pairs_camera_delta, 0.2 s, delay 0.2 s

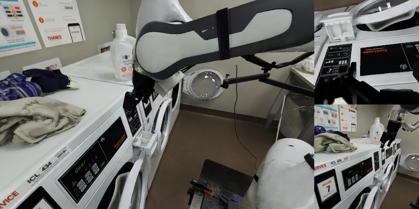R -70 16 534, -22 74 64, -49 49 -73, 84. Camera 349, 0 -85 -53

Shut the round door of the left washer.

position x=+1 y=+63 z=+6 rotation rx=+0.1 ry=-3.8 rz=-4.6
